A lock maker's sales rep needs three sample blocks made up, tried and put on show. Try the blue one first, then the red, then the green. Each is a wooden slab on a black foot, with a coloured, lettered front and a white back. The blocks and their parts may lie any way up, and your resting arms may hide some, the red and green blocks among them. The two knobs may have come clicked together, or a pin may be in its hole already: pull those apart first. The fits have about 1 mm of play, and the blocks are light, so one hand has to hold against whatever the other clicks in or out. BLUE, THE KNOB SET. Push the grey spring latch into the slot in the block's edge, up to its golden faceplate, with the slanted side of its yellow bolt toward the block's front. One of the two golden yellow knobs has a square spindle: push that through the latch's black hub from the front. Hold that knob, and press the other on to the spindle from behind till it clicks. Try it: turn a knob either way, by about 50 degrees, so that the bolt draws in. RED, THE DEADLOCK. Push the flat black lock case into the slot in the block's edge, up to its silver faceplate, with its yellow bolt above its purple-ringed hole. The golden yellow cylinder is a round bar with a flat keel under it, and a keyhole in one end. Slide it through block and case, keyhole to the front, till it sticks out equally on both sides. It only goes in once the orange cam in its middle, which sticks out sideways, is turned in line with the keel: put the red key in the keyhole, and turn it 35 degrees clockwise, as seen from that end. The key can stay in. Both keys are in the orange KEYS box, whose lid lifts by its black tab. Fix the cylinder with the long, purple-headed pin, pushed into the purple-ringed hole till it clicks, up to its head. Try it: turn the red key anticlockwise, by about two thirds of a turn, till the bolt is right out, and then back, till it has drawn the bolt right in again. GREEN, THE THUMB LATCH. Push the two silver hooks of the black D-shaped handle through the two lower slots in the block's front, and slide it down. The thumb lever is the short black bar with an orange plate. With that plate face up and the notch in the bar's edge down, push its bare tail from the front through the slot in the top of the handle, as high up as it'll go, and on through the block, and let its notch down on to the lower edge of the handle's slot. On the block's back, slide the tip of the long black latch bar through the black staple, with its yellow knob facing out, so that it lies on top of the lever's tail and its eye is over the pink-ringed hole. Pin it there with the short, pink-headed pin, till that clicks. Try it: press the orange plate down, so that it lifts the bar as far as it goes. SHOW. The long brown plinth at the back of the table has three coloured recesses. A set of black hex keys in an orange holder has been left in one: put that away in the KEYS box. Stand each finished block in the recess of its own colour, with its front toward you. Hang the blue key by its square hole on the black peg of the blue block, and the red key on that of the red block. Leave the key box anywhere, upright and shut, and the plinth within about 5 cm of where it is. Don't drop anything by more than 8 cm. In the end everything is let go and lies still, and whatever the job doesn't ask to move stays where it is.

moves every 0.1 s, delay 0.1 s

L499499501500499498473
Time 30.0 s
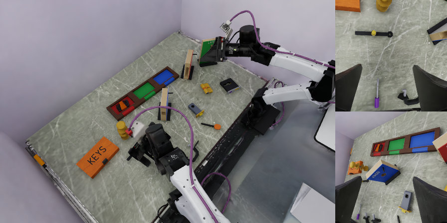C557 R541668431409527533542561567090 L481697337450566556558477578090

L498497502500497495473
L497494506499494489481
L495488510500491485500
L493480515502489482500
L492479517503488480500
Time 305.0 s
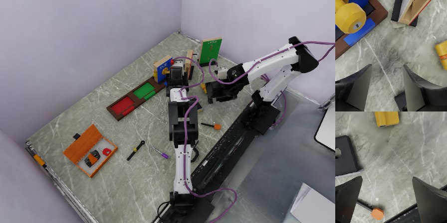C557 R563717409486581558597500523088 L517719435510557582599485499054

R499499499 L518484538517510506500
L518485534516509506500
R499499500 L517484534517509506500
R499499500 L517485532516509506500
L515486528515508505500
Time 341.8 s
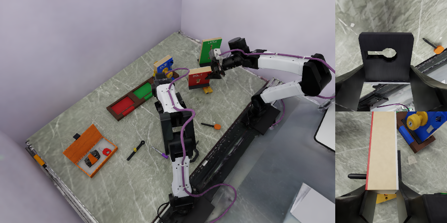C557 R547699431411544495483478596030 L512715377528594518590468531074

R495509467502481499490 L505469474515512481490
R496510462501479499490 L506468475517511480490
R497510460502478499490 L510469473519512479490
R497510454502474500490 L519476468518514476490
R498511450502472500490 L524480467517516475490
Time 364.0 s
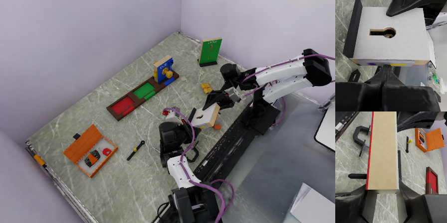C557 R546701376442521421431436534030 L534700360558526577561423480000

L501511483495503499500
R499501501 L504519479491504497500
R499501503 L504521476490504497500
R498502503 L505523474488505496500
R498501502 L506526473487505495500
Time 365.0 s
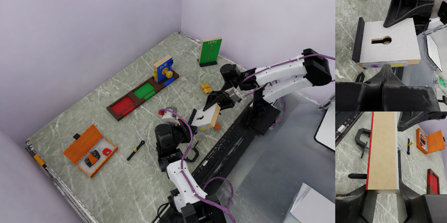C557 R546701375443521420430436533030 L530694358555522581565429475000

R499500502 L510528480486505494500
R499500502 L509527481486504494500
L508525484487503495500
L506520488489502495500
L503513492493501497500
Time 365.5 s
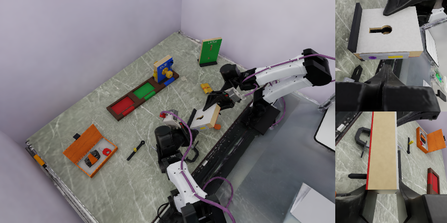C557 R546701376443521421430436533030 L532699355559525577562425477000

L501507496496500498500
L500502499
hold
L500498501
L500498501
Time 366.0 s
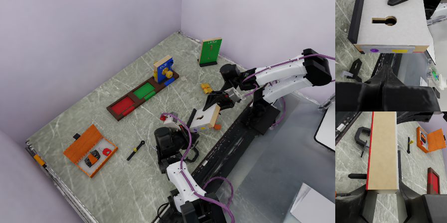C557 R546701376443521421430436533030 L533702353560528575560422481000

L499498501
L500498501
L500498501
L500498501
L499498501
L499498501
R497495505501502501490
R495490509501504501490
R491479517502507503490
R487467525502511504490
R487468524502510505490
R489465523502510504490
R492467522501510501490
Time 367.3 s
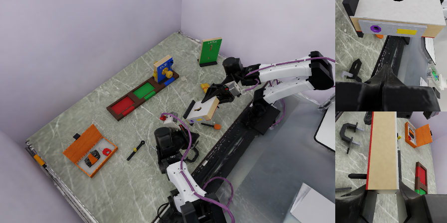C557 R543693382435520427437432538030 L533702353560528575560423481000

R493467522501511500490
R494460520500511500490
R496458516499510498490
R497461513498509497490
R499459510498508496490
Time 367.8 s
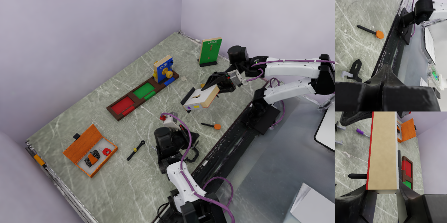C557 R541679388427519434443430543030 L533702353559528575560423481000

R501460508497508495490
R502462506497508494490
R505460505497508495490
R508459504497508495490
R508468504497507495490
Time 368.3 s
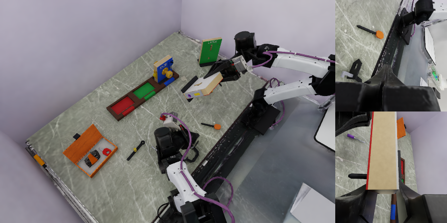C557 R542663390423520440445432549030 L533702353559528575560423481000

R507475503497506496490
R506483503497505496490
R503491503498505496490 L504501500498501500540
R500492503499504498490 L508503499495502500540
R498494503500503499490 L515507500490504502540
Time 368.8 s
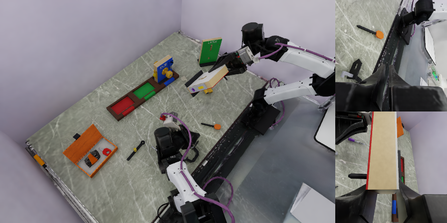C557 R545655390421521442444436553030 L533702353560528575560423481023

R498494504 L521511501485507504531
R497493503 L525515503482509508527
R497492503 L524520503481510512515
R497493503 L523524499482511515500
R497495502 L521524496483511516500
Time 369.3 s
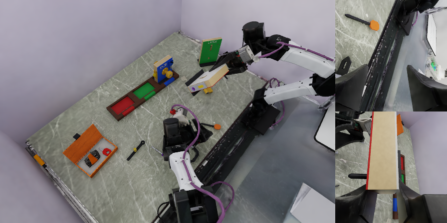C557 R545654391420522444444437554030 L542704354566542562562423485069

R497498502 L523520494487513514500
R497499501 L526516492490514512500
R498500501 L531509490494517508500
L534503490497518504500
L536499490499519501500
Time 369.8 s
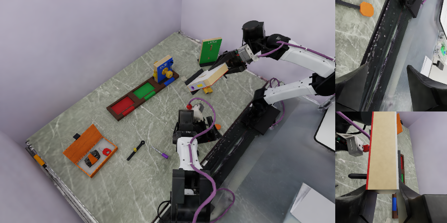C557 R544654391420523445445437555030 L554709352570556543568429483069

L537496490501520499500
L538495489501520498500
L538493489502520497500
L531496501502514502500
L525499512504508506500
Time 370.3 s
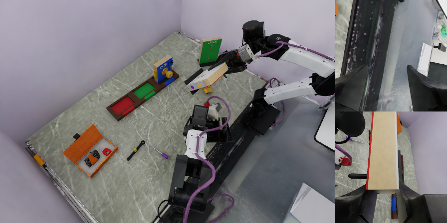C557 R544653391420522445445437555030 L567708349578556527563429468069

L516503528505500513500
L508510538507494518500
L501510531505493516500
L498513533505491518500
L496514535505489521500
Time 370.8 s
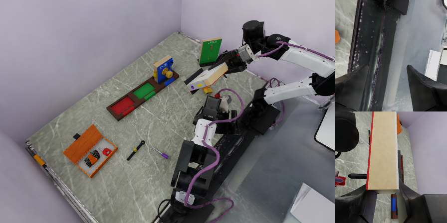C557 R544653391420522445445436554030 L573708359571563531570438464069

L498512542507488523500
L498512545508487525500
L495512543508486525500
L493511541508485524500
L492509538508485524500
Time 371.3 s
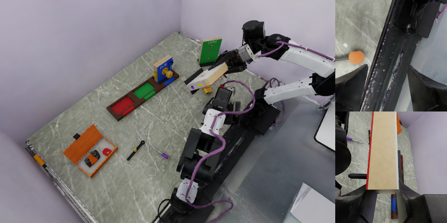C557 R544653391420522445445436554030 L574711375551573546586460469069

L492507537509484523500
L492503536510484523500
L493502535510484524500
L490502538511482523500
L489502541511481523500
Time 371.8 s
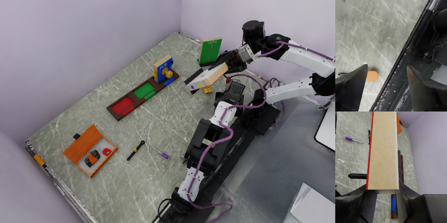C557 R544653391420522445445436554030 L574711389525575561597485479069

L483506543511480520500
L479508544511479518500
L479507536509481515500
L480507538510481513500
L481505542512480511500
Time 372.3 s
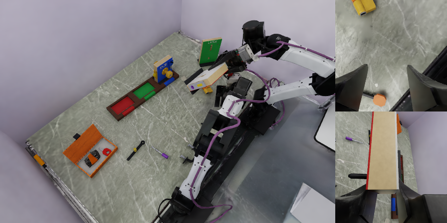C557 R544653391420522445445436554030 L570715404498571571600505497069

L484503536511482509500
L482506537512481508500
L480506535512481507500
L481504535512481505500
L484502526510485504500
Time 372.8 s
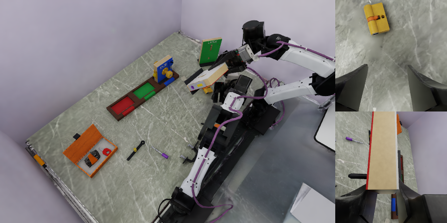C557 R544653391420522445445437554030 L567719416481562576598513515069

L485501521509486504500
L487499518509488504500
L490499519509488503500
L489502517508489503500
L489502515507490503500
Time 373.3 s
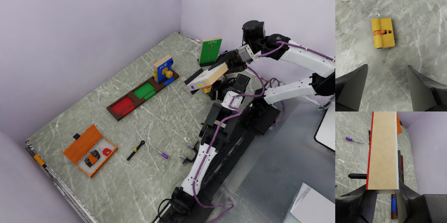C557 R544653391420522445445437554030 L564721423471556578596512527069

L489502513506490503500
L491499510505492503500
L494499510506492503500
L495500509506492504500
L496501509506492504500
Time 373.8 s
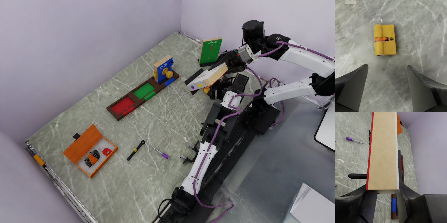C557 R544653391420522445445437554030 L563722427467552578594511532069

L496501506505493504500
L496500503503495504500
L496497502503496503500
L497497502503496503500
L498497501503496503500
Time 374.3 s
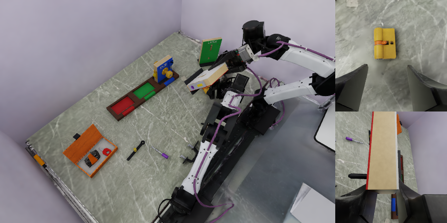C557 R544653391420522445445436554030 L562723428464550579593512536069

L498498501502497503500
L498500500501497502500
hold
L501501499
L501501498
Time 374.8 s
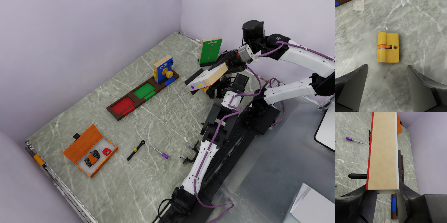C557 R544653391420522445445437554030 L561722430459547579591513540069

L502501498
L502502498
L501502498
L500502498
L499502499
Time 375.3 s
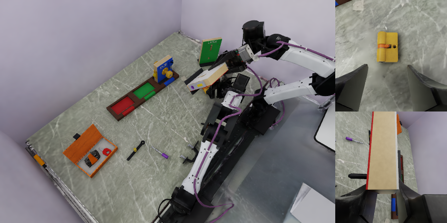C557 R544653391420522445445437554030 L561722429459547579591513540069

hold
hold
L497503502499500500495
L494505505499500500495
L491510509499500499493
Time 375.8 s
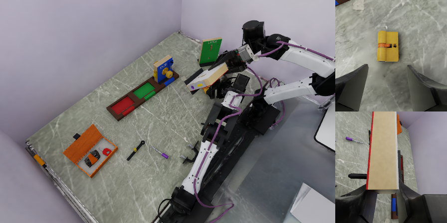C557 R544653391420522445445437554030 L561722429459547578591513540066

L491513511
L490513513
L491510514500500498500
L493506514
L496503513502500498500
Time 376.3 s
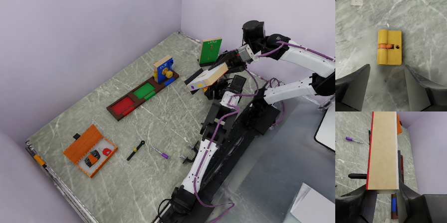C557 R544653391420522445445436554030 L558728431458549576590515541061

L496503511
L496503511
L495503511
L495502511501501498500
L496500510
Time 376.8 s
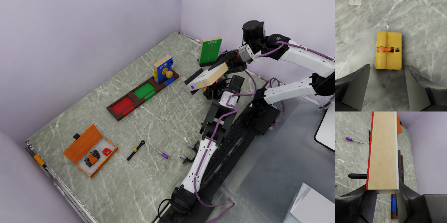C557 R544653391420522445445437554030 L558730433457549576590514542061

L497500508
L498500506
L498500506
L498500505
L498499504
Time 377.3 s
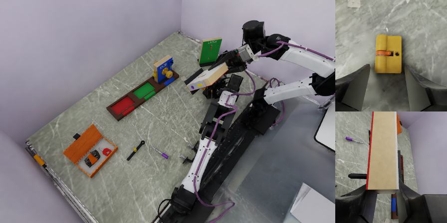C557 R544653391420522445445436554030 L557730434458549577590513541061

L500499502
hold
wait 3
L503499500
L506498499501501499500
L505499499
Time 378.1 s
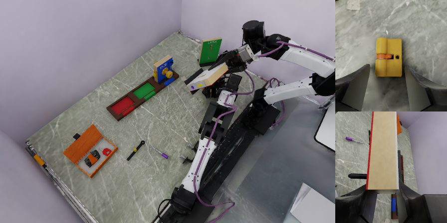C557 R544653391420522445445436554030 L557730435459549577591512541061

L502500499
L502500498
L502501497
L502501497
L501501497
L501501497
L501501497
L501501497
L501501497
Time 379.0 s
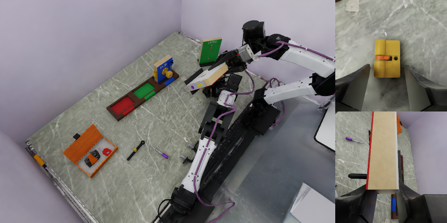C557 R544653391420522445445436554030 L557729436459548578591511541061

L501500498
L501499499
hold
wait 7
L500499499500500500460
L500498499500500500460
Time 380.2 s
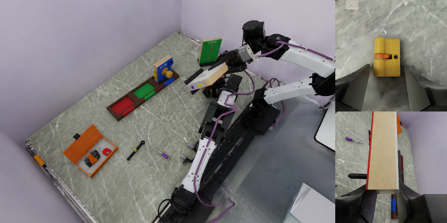C557 R544653391420522445445436554030 L557730435460548578591511540055

L499498499499500501460
L499498499499500500460
L499498500499500500460
L499498499499500500460
L499498500
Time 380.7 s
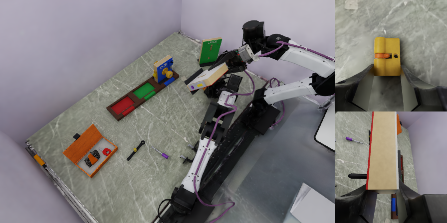C557 R544653391420522445445436554030 L557730435460548578591511540045

hold
hold
hold
hold
hold
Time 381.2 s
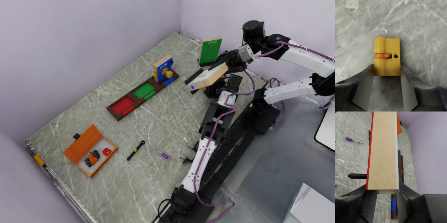C557 R544653391420522445445436554030 L557730435460549577591512540045

L500498501
L500499502
L500499502
L500499502
L500499502
L500499502
L501499502
L501496502
L501492501
L502481498500501500490
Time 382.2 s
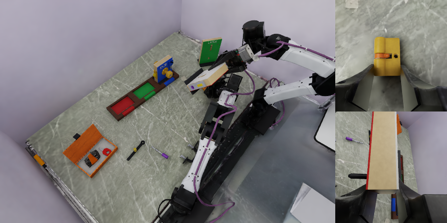C557 R544653391420522445445436554030 L557730435460550577591512540045

L503470495500502501490
L509459485497508502490
L516448477496512502490
L523444468495517503490
L526449461494520504490
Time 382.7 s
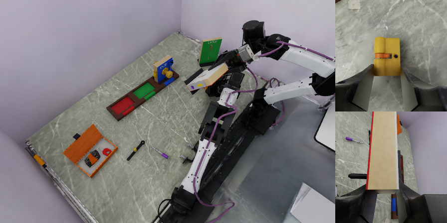C557 R544653391420522445445436554030 L559722430465554576593515533045

L524462457492521506490
L520475457491520507490
L512487467492516506490
L509489467493515506490
L509487465494516506490
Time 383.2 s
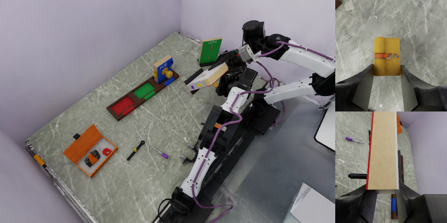C557 R544653391420522445445436554030 L568707416481560578598519509045

L507487469495514505490
L510481466496516505490
L511479465497517504490
L507486468497515504490
L502489467496515506490
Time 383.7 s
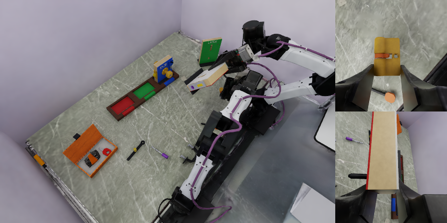C557 R544653391420522445445436554030 L571702404492566575597523490045

L498491469496514507490
L483499475496511511490
L472504482496507513490
L463507490497504515490
L458510495497502516490
